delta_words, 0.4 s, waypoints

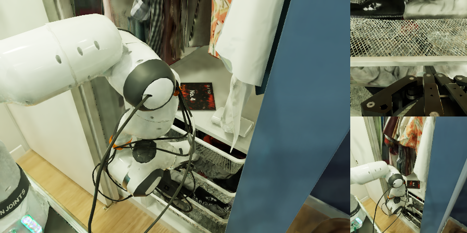R 36 908 673, 36 80 49, -81 0 59, 0. Camera 653, 0 70 71, 100 0 0

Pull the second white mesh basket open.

R left 61 down 4 near 84 tipnear 10 tipleft 8
